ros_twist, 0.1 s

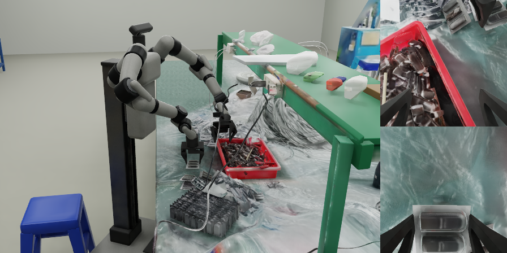R 315 -133 53, 1 10 -99, 95 31 4, 58. L 406 27 116, 14 -77 -62, -97 1 -23, 75. Camera 900 -1702 840, -34 88 -34, 93 36 0

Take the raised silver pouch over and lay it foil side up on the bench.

right_twist: {linear: {x: -0.004, y: 0.040, z: 0.043}, angular: {x: 0.73, y: 0.00, z: 0.00}}
right_gripper: {position: 0.053}
left_twist: {linear: {x: -0.041, y: -0.009, z: 0.003}, angular: {x: -0.28, y: -0.02, z: -0.07}}
left_gripper: {position: 0.076}
